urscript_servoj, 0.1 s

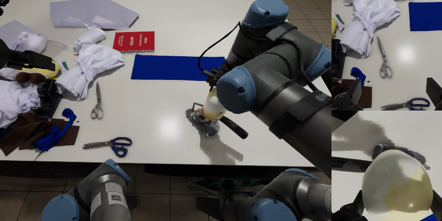R joints -57 -77 -111 -83 90 -113, 398 -209 271, -1 0 -100, 57 82 -1, 84. L joints -45 -53 -110 -84 70 40, 375 362 444, 51 2 -86, -1 -100 -3, 87. Camera 68 -7 765, 47 2 -88, 2 -100 -1
servoj([-0.9956, -1.3353, -1.9459, -1.4448, 1.5736, -1.9752]) # right
rq_move(12) # right
servoj([-0.7912, -0.9174, -1.9214, -1.4621, 1.2240, 0.7061]) # left
rq_move(1) # left

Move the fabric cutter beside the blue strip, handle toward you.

servoj([-1.1101, -1.3306, -1.9424, -1.4479, 1.5744, -1.9125]) # right
rq_move(129) # right
